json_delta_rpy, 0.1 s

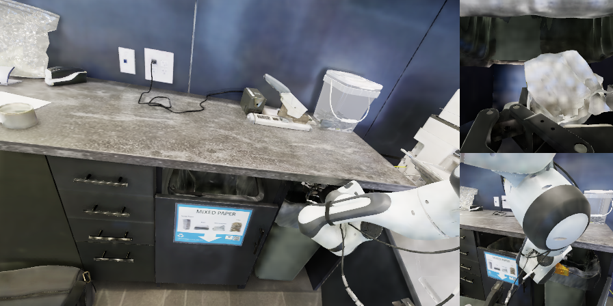R 711 -247 -142, 90 -20 -40, 20 98 -4, 83. Camera 121 341 391, 81 -25 -53, -18 -97 18

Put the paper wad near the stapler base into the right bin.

{"arm": {"rotation": {"roll": 0.1, "pitch": -0.1, "yaw": 0.1}, "grip": 1.00}}
